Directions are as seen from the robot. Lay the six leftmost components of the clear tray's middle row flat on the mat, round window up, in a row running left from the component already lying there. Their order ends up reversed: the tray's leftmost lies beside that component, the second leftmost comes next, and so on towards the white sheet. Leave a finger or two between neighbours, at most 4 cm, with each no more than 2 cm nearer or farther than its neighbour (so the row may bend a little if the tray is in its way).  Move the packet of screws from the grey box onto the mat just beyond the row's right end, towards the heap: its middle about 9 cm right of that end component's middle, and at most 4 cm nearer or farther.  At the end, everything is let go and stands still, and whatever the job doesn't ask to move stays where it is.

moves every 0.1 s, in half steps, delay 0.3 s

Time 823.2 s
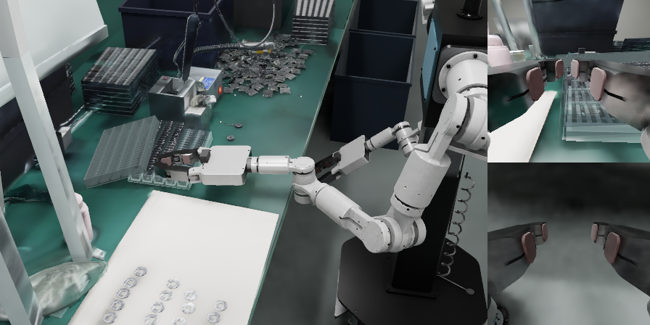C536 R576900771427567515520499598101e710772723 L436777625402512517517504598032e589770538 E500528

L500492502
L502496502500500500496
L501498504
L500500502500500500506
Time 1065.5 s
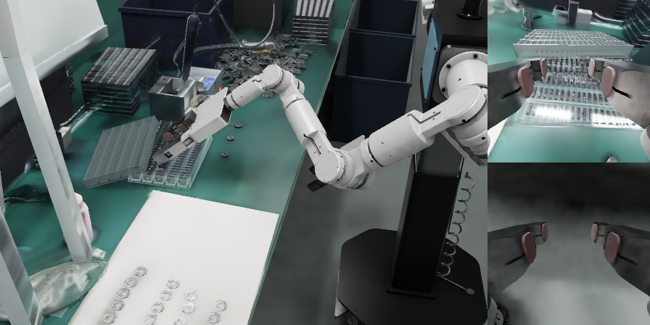C536 R576900771427567515519499598101e710772723 L437776647424564513514495599101e560737567 E500528

Le493492497
Le493492497
hold
hold
hold
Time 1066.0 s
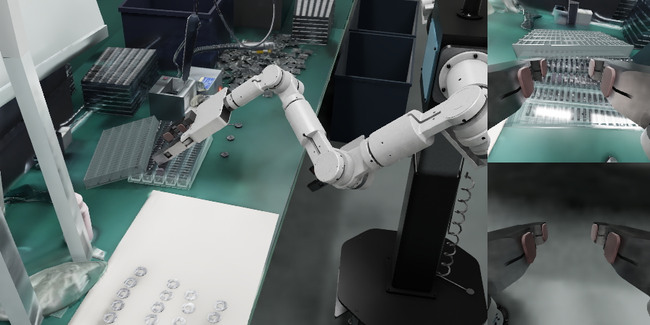C536 R576900771427567515519499598101e710772723 L437776647424564513514495599101e559736566 E500528

L500498500499500494500
L500496500498500488500
L498496502498500492500
hold
L498500500
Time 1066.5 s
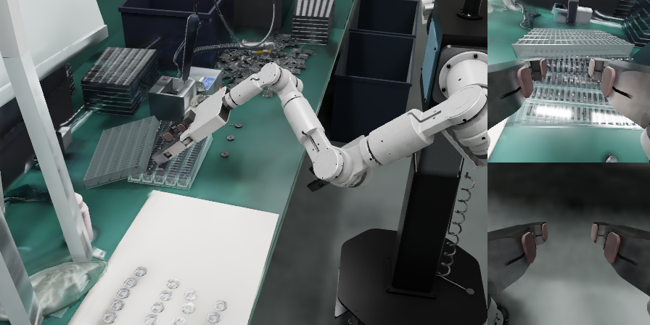C536 R576900771427567515519499598101e710772723 L437776647428568513514496599101e558734567 E500528

L498502500
hold
hold
L500500500499500494500
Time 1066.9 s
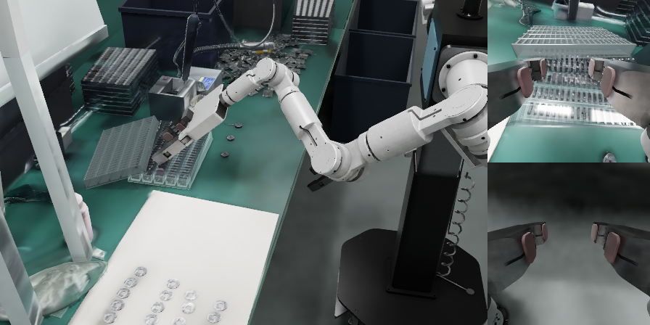C536 R576900771427567515519499598101e710772723 L437776647428568513513496599101e557731569 E500528

L500498500498500490500
L498494500
Le493488493
L498502500e492490491
L496502499
hold
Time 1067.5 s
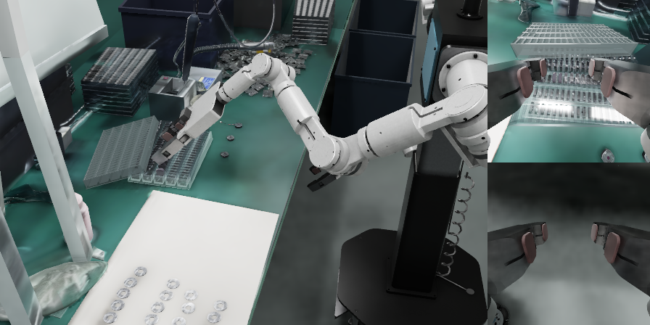C536 R576900771427567515520499598101e710772723 L437776647431572512514496599101e556728570 E500528

hold
L500498498
L502498498500500498500
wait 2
L498500500
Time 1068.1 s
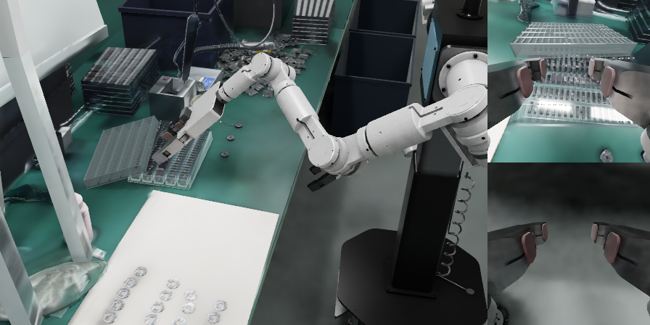C536 R576900771427567515519499598101e710772723 L437776647431572512514496599101e555727570 E500528

L496502503
hold
hold
hold
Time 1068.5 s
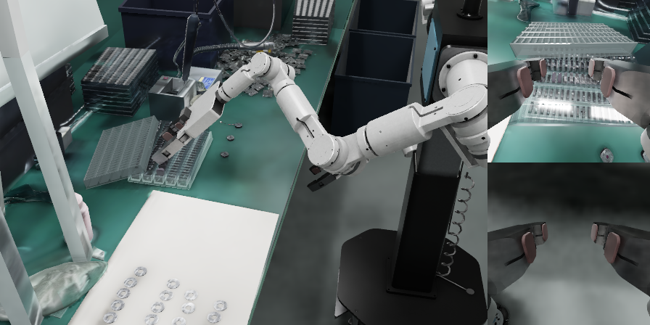C536 R576900771427567515519499598101e710772723 L437776647432572512514496599101e555727570 E500528

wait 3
L502500498
L504498497
L500496498
L494492501
L490488502
L490486502
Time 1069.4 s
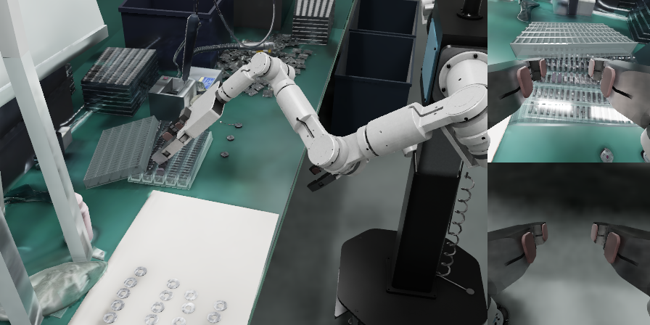C536 R576900771427567515519499598101e710772723 L437776647432572512514496599101e555726570 E500528

L492486502e490476500
L492486502e489476498
L498482490501500514492
L507480482503500528492
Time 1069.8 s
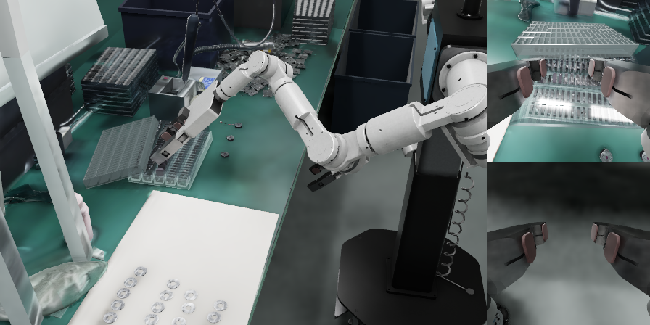C536 R576900771427567515519499598101e710772723 L436775647433573512513496599101e554726569 E500528

L510500488501502516500
L509506486501502516492
L506490478504502528493e547590460
L509504484501502516500e545574483
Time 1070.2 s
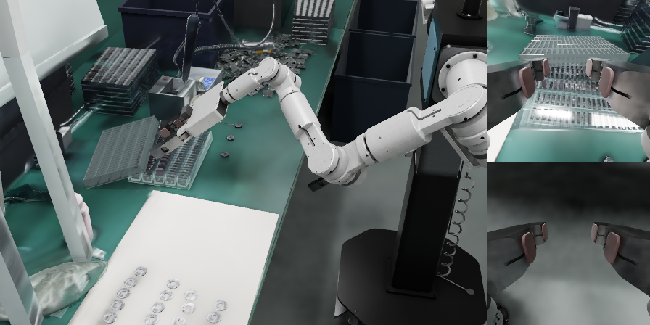C536 R577900771427567515520499598101e710772723 L436771645423562513514496599086e557735562 E500528

L511514484501500514488
L506500480501502524487
L507504482500502518500
L505508483499500515487e551554490
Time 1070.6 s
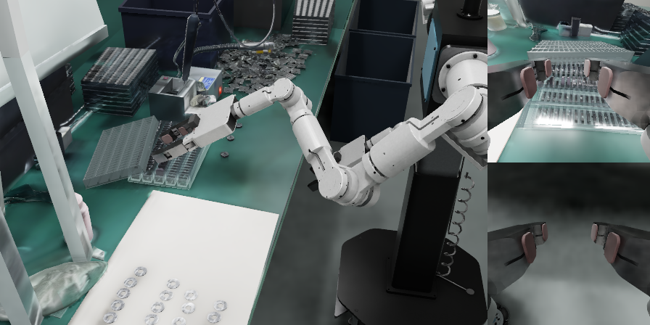C536 R576900771427567515520499598101e710772723 L436769642414549514514497599067e563747557 E500528

L502508481499500516488e558558493
L503510483501502514500
L503510483498502513500
L502508487498500509500e534528497
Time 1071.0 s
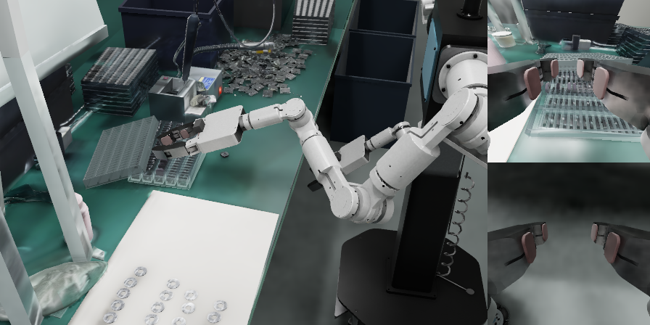C536 R576900771427567515520499598101e710772723 L437770638408536516516499599051e572757550 E500528

L502506489500500508486e537530503
L502506489502500510485
L502506489498500511500
L500508490498500509500
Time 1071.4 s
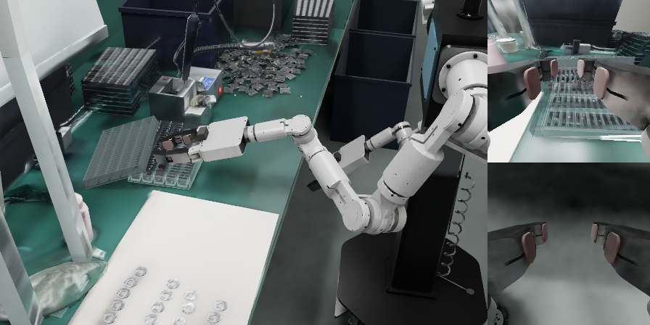C536 R576900771427567515520499598101e710772723 L438770636405528517517500598038e579763547 E500528

L500506492500502508505e527518495
L500504492500502508505e530518496
L500508492499500506500
L499506494498500502494
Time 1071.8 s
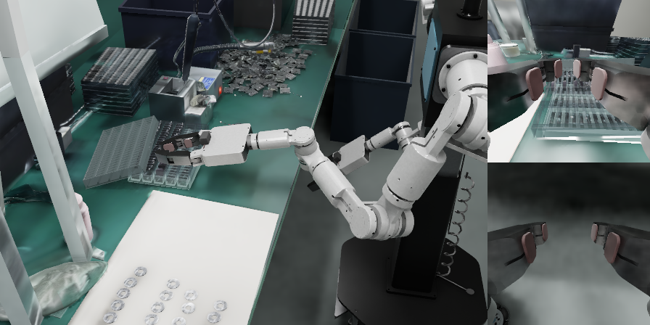C536 R576900771427567515520499598101e710772723 L438771634404522517518501598037e583766545 E500528

L500506498500500500494
L500504498
L500506498
L500504498498500500505e509506506
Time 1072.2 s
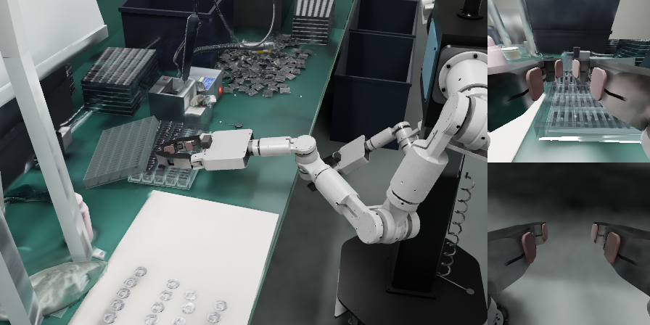C536 R576900771427567515520499598101e710772723 L438772633403519517518502598025e586768545 E500528

L500504498498500500505e511506506
L500506498
L500506498
L498504498
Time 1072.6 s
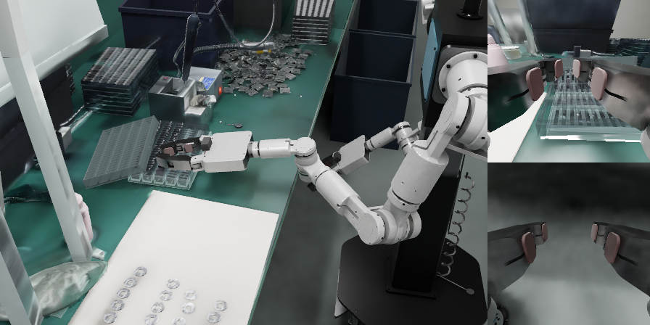C536 R576900771427567515520499598101e710772723 L438773632403519517518502598032e587769545 E500528

L498504498
L500504498500500502505
hold
hold
